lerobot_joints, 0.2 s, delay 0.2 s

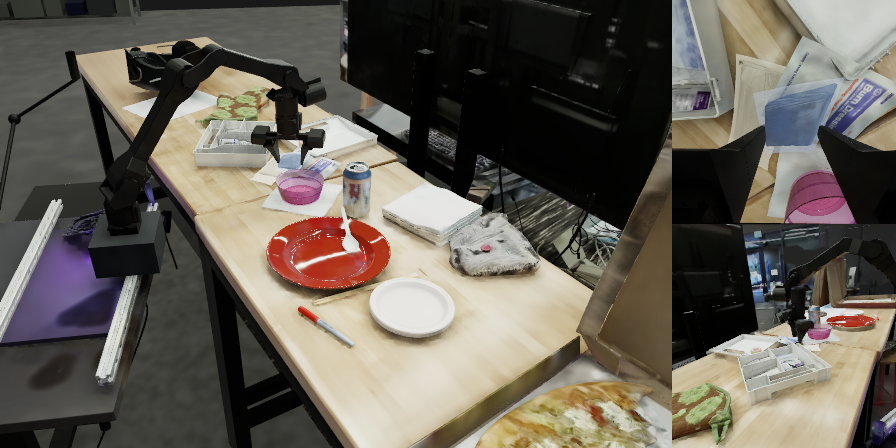R joints 27 129 105 -62 -5 -48, 397 213 37, 2 10 -99, 96 -27 -1, 55. Camera 312 -1167 718, 13 83 -54, 99 -15 0
{"j1.pos": 26.5, "j2.pos": 128.9, "j3.pos": 104.9, "j4.pos": -62.1, "j5.pos": -4.6, "j6.pos": -47.5, "grip.pos": 64}

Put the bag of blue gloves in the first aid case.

{"j1.pos": 26.5, "j2.pos": 127.7, "j3.pos": 108.9, "j4.pos": -67.2, "j5.pos": -4.6, "j6.pos": -47.6, "grip.pos": 59}
